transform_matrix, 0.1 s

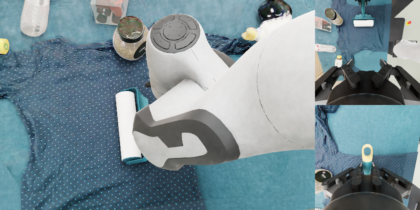R 365 -67 73, 1 -5 -100, -100 -4 -1, 27. L 330 254 307, -1 -2 -100, -100 -4 1, 85. Camera 78 -3 848, 37 -3 -93, -8 -100 0
right matrix: 0.038 -0.999 0.011 0.365 -0.998 -0.038 -0.051 -0.067 0.052 -0.009 -0.999 0.073; gripper: 0.027
left matrix: 0.035 -0.999 -0.011 0.330 -0.999 -0.035 -0.021 0.254 0.020 0.012 -1.000 0.307; gripper: 0.085

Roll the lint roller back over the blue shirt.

right matrix: 0.030 -1.000 0.006 0.365 -0.998 -0.030 -0.061 -0.013 0.061 -0.004 -0.998 0.071; gripper: 0.000
